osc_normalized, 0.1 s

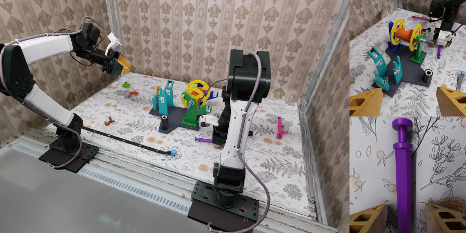R 262 -214 17, -5 27 -96, 98 20 0, 39. L 260 180 276, 42 -80 -43, -88 -48 3, 58. Camera -405 -304 598, 76 31 -58, 38 -92 0

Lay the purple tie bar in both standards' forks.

[0.003, 0.000, 0.000, 0.000, 0.000, 0.000, 0.16, 0.000, 0.000, 0.000, 0.000, 0.000, 0.000, -0.21]
